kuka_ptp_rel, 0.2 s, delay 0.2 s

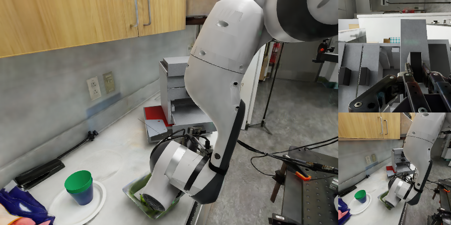R joints 22 50 7 -111 -75 78 73, 503 -24 143, 15 -99 2, 1 -2 -100, 20. Camera 241 512 545, 53 -70 -47, -80 -59 -3

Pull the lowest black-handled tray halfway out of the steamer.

PTP_REL {A1 -0.08, A2 0.06, A3 0.18, A4 -0.07, A5 -0.08, A6 -0.14, A7 0.18}
GRIP(0.4)
